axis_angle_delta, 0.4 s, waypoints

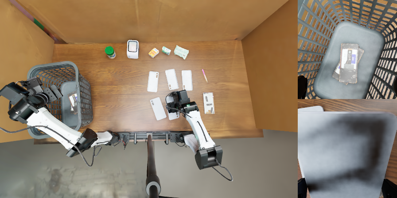R 227 -163 105, 12 23 -96, 25 -95 -20, 81. L 267 530 349, 39 33 -86, 47 -87 -12, 95. Camera 141 1 1019, 15 0 -99, 0 -100 0

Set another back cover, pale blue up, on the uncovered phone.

right position: 0.9 -1.0 -0.4; rotation: -0.99 0.10 0.05 9.4; gripper: 7.7
left position: -1.0 2.7 -7.4; rotation: -0.40 0.89 0.23 9.9; gripper: 9.5
